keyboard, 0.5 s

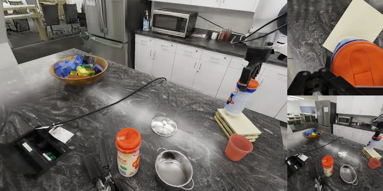R 452 315 527, 11 99 -12, -75 0 -66, 77. Camera 526, 3 59 81, 100 -6 0

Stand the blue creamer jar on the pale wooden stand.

> d1 f9 x16
